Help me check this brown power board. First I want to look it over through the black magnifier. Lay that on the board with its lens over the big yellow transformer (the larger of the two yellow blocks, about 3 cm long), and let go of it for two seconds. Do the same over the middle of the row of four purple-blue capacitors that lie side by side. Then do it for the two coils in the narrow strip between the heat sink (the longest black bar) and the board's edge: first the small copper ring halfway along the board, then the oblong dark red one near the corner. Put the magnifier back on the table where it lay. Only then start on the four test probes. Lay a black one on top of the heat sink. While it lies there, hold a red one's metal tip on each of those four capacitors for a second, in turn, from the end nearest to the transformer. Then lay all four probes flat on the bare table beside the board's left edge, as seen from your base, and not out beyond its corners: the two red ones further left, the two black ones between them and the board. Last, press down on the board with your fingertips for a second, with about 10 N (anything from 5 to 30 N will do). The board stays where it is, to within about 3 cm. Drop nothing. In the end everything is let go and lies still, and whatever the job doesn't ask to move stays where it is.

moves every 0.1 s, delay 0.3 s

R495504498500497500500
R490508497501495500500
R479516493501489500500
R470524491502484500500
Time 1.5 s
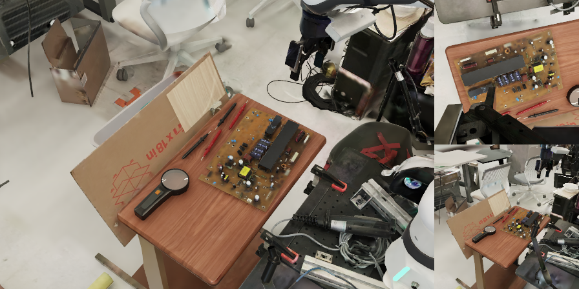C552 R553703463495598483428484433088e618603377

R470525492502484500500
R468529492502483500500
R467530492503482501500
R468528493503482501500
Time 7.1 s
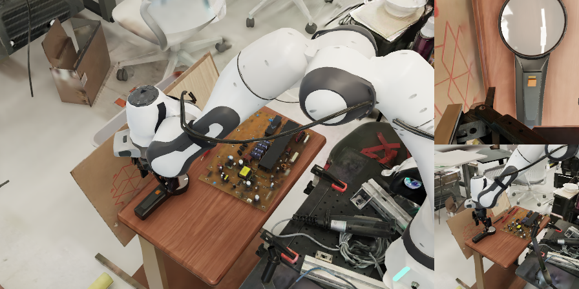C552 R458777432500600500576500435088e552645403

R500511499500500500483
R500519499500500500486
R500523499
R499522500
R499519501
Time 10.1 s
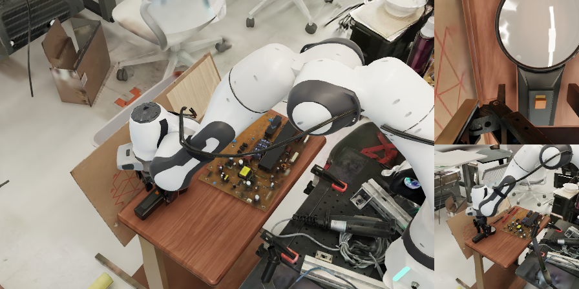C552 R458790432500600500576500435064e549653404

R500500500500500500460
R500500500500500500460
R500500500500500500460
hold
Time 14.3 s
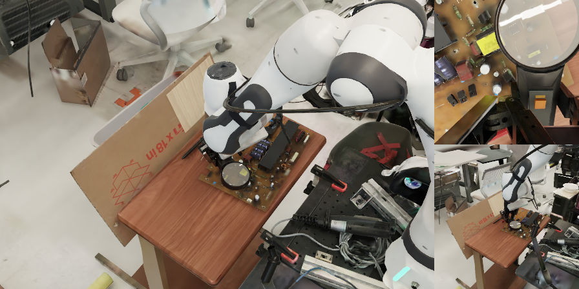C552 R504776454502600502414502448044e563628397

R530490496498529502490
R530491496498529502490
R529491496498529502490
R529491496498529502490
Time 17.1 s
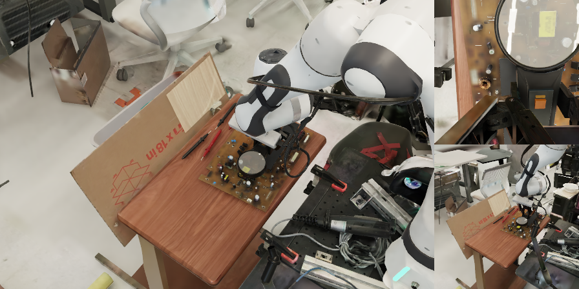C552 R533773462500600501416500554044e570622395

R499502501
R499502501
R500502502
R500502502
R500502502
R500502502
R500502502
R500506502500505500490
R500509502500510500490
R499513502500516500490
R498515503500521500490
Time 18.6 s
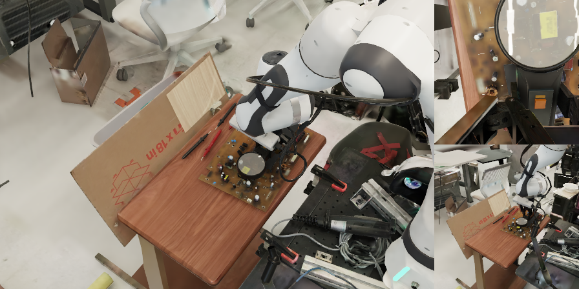C552 R534776461500600499424501565044e569623395

R495510504501506500490
R495509504501504500490
R496509504502504500490
R496509505502503501490
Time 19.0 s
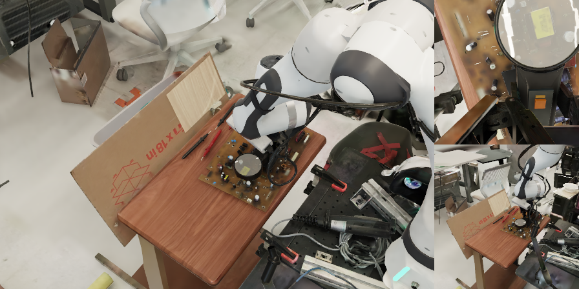C552 R534779461500600499433501574044e566625395

R496507505502503501490
R496505506502503501490
R497503506502502501490
R497502506
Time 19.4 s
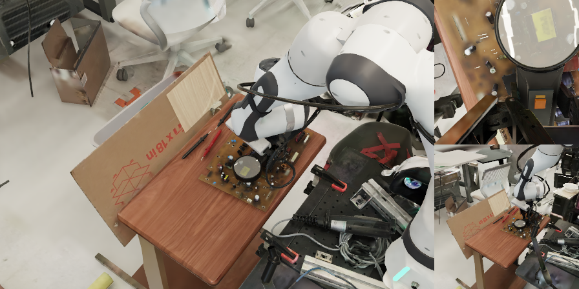C552 R534781461501600498434502575044e564627396

R497502506
R497502506
R498502505
R498501503
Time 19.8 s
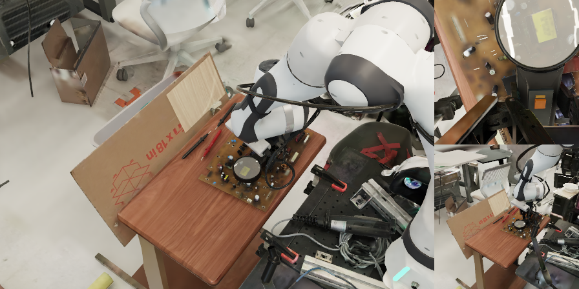C552 R533782461501600499434501575044e564627396

R499501502
hold
hold
hold
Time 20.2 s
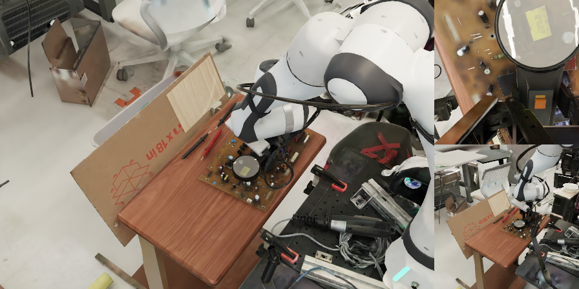C552 R533782462500600500435500576044e564627397

hold
R500500500500500500527
R500500500500500500527
R500500500500500500527
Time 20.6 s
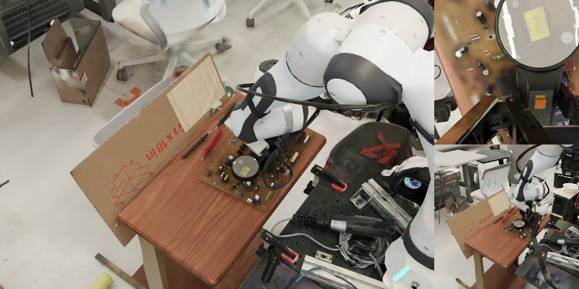C552 R533782462500600500435500576044e564628397

R500500499499500500519
R501500499499500500510
R501500499
R501500498
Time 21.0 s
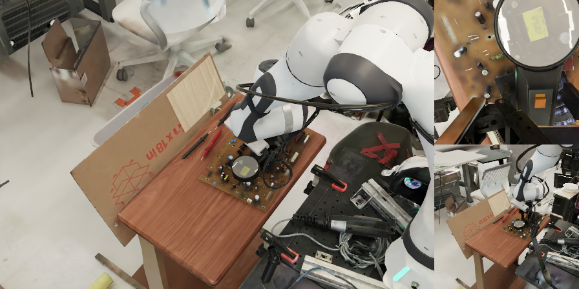C552 R532782462500600500435499576065e564628397

R501500498
R500500498
R501500498
R501500498
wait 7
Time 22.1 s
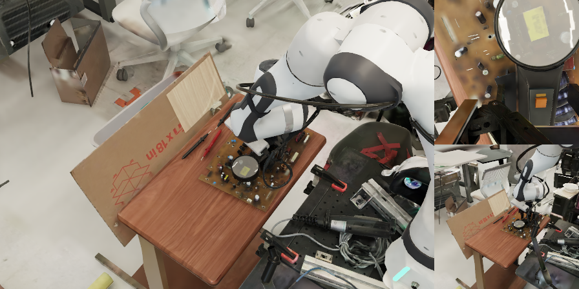C552 R533782462500600500436500576070e564628397

hold
hold
hold
hold
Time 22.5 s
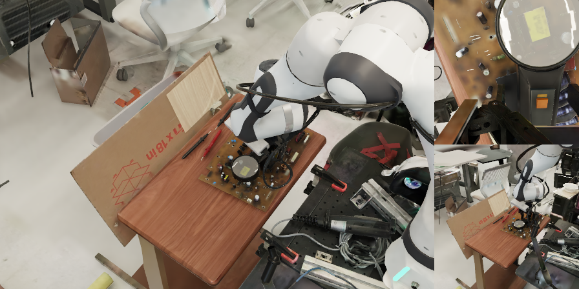C552 R533782462500600500436500576070e564628397

hold
hold
hold
hold
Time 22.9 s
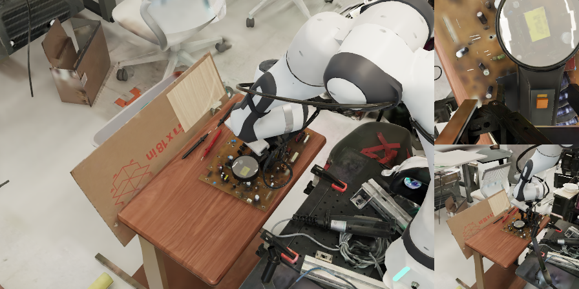C552 R533782462500600500436500576070e564628397

R500499500500500500460
R500499500500500500460
R500499500500500500460
R500499500500500500460
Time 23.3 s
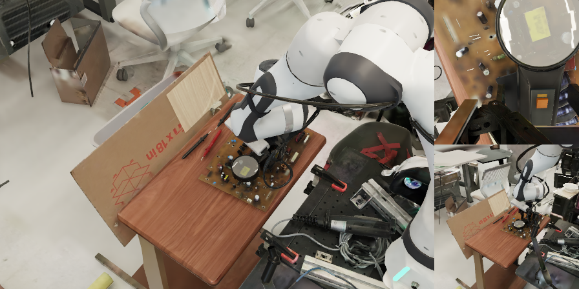C552 R533782462500600500435500576069e564628397

R500499500500500500460
R500499500500500500460
R500499500500500500460
R500499500500500500460
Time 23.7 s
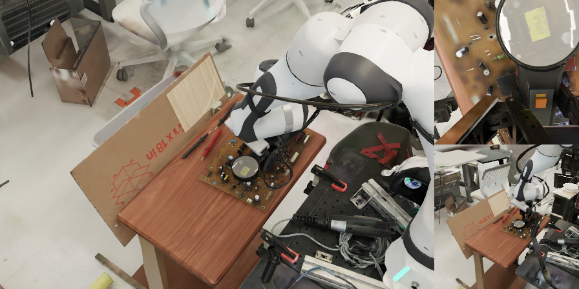C552 R533782462500600500435500576044e564628397

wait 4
R500492500
R499485500
R504478512501498500490
R510475523501496499490
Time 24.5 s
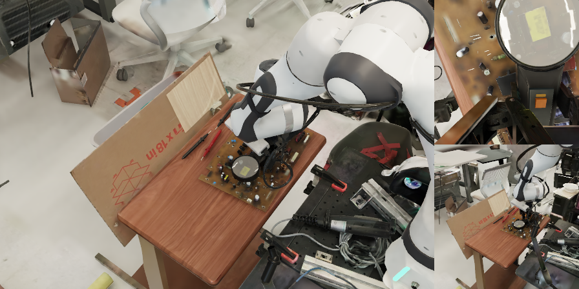C552 R533782462500600499435500576044e564627397

R512479523501496499490
R515486531500494499490
R515494536500493499490
R517499543500492499490
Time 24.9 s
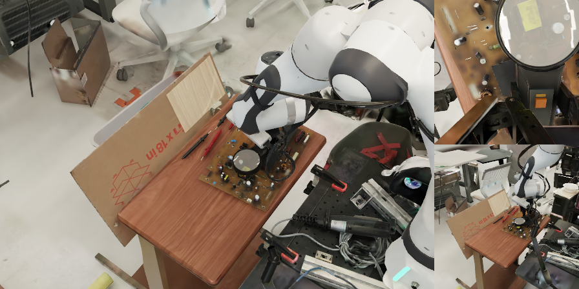C552 R534777466500600500435500576044e566625397

R512501535501494499490
R511505535501494499490
R509508532501494498490
R508510530501494498490
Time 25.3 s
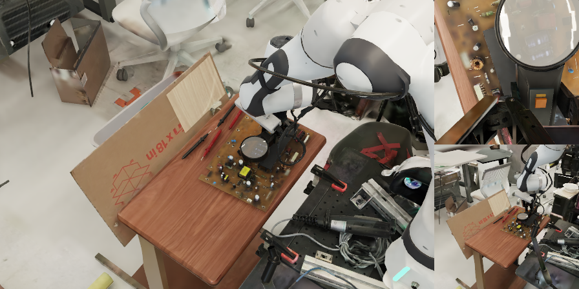C552 R539773475499600499430500572044e569624400

R504510523501495497490
R502516517500496497490
R499520512500497498490
R498523510500498498490
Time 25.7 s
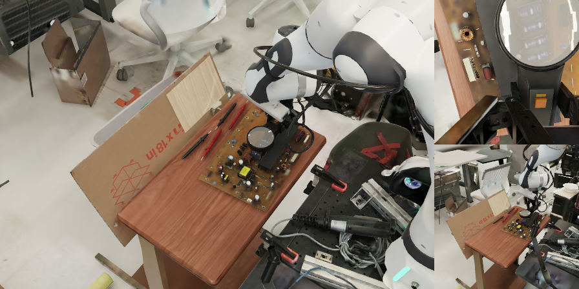C552 R543772483498600500427499569044e571626404

R498521509
R497520508
R496519507
R496518507
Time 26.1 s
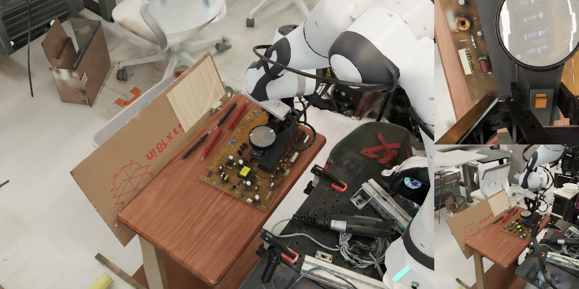C552 R544775485499600499426500567044e570628407

R496518507
R496519507
R496517507
R496514508
